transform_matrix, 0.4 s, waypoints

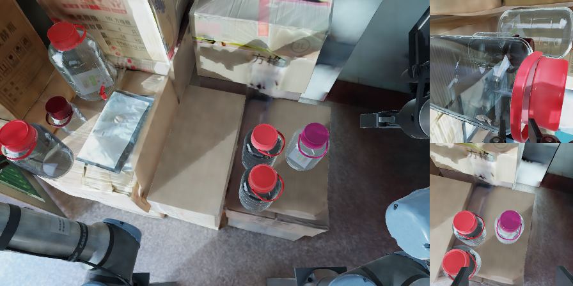R 372 -375 1273, 47 -1 -88, -1 -100 1, 87. L 433 726 968, 72 -55 -42, 41 -15 90, 28. Camera 60 6 1832, 43 0 -90, -3 -100 -2
right matrix: 0.883 -0.015 0.469 0.372 -0.010 -1.000 -0.014 -0.375 0.469 0.008 -0.883 1.273; gripper: 0.087
left matrix: 0.555 0.409 0.724 0.433 0.824 -0.151 -0.547 0.726 -0.115 0.900 -0.421 0.968; gripper: 0.028

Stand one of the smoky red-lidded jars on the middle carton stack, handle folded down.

left matrix: 0.556 0.410 0.723 0.448 0.823 -0.148 -0.549 0.720 -0.118 0.900 -0.419 0.964
